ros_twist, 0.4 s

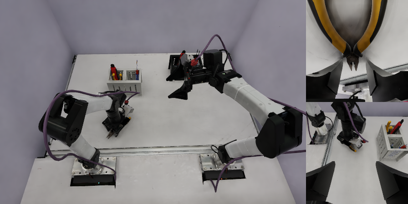R 263 -52 280, -3 98 -20, 100 3 -1, 89. L 173 235 14, -4 1 -100, -59 -81 2, 49. Camera -172 47 858, 53 -3 -85, -3 -100 2

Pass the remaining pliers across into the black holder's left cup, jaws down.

right_twist: {linear: {x: 0.000, y: 0.001, z: 0.004}, angular: {x: 0.00, y: 0.00, z: 0.00}}
right_gripper: {position: 0.089}
left_twist: {linear: {x: -0.002, y: -0.001, z: 0.022}, angular: {x: -0.01, y: 0.00, z: 0.01}}
left_gripper: {position: 0.000}
